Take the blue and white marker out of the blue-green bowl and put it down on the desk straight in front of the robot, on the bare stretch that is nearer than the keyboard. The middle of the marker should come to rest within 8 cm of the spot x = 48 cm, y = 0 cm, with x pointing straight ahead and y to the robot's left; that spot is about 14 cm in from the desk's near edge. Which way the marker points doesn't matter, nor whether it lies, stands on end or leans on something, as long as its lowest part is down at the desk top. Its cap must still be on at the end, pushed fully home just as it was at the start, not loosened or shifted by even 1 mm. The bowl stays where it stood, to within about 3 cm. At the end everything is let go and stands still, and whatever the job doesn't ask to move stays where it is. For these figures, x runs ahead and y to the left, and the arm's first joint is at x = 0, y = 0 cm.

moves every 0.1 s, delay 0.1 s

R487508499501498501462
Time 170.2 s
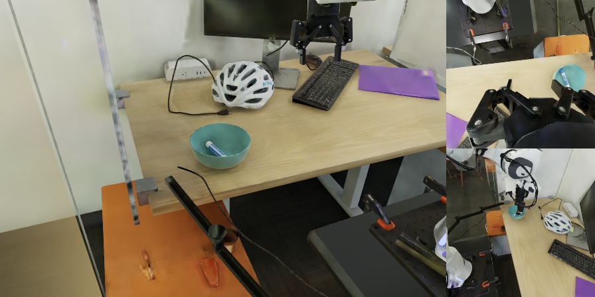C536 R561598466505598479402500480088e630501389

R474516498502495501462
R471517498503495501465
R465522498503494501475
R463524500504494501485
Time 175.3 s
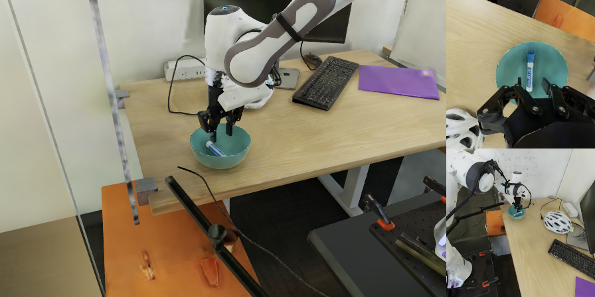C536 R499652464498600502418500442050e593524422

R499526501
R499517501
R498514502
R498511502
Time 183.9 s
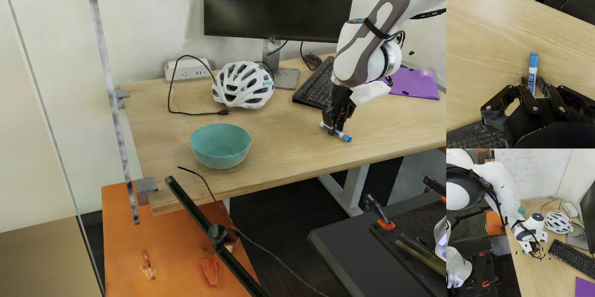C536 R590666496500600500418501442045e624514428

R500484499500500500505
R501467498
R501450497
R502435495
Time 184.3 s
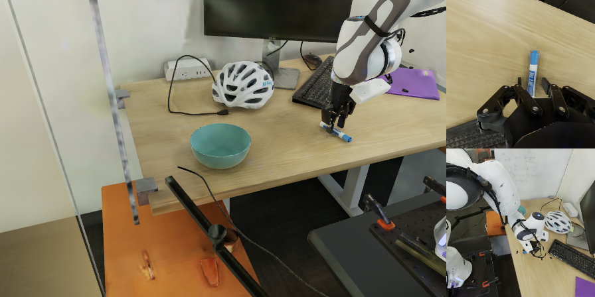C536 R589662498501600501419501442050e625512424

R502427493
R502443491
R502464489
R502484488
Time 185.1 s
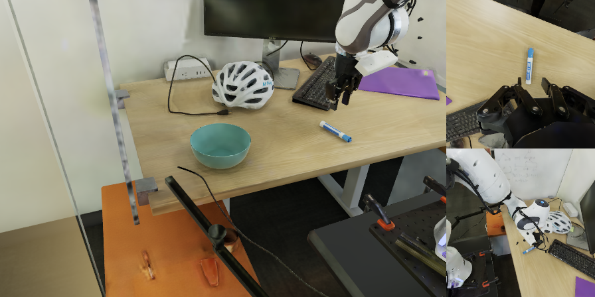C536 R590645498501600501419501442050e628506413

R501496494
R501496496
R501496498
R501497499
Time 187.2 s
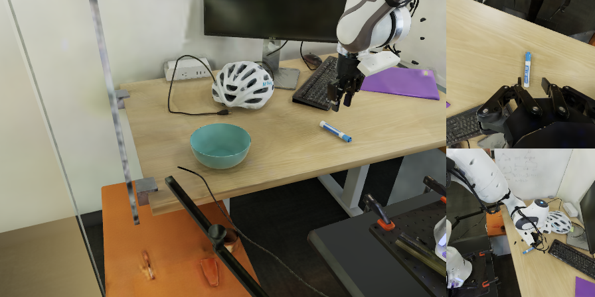C536 R590644496500600499418500442050e628506411

R499499502
R499499502
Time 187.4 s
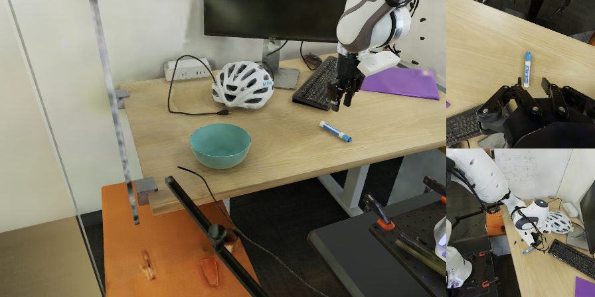C536 R590644496500600499418500442050e628506411

done
